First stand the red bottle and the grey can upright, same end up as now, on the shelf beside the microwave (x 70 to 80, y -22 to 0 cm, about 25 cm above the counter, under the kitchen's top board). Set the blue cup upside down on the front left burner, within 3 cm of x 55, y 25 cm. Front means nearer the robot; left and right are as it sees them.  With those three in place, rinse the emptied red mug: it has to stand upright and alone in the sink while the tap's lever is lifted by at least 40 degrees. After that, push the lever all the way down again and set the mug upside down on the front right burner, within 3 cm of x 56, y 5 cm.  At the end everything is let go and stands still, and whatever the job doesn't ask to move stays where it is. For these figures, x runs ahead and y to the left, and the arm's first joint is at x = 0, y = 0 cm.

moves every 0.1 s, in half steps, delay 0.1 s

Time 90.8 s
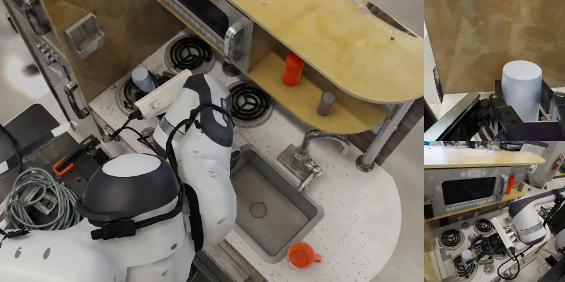C565 R456765417441524577578495562043e477660292

R477550508502500516490
R475552507498500513490
R472554506498498511490e486526550
R470550504496498512490e487516553
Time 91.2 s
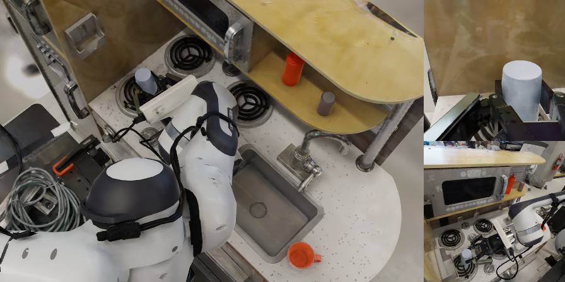C565 R456767418441520578579495561043e476664293

R472546504495498510490
R472538504494496508490
R475532500494496508490
R475530496494496508490
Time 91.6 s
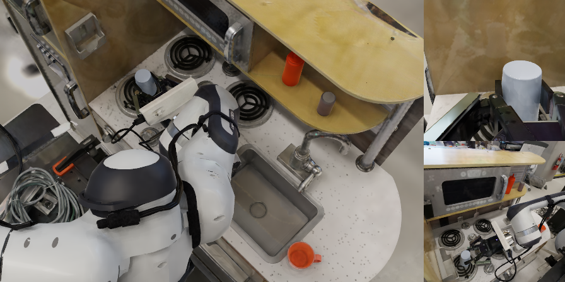C565 R456769419441519578579495561043e476665296

R475532494493498509490
R477530495494498506490
R483520500496498506490
R491510503
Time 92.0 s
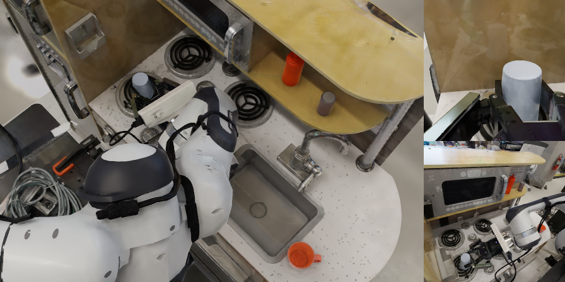C565 R453772418439520577578498562043e475665298

R499502503
hold
hold
hold
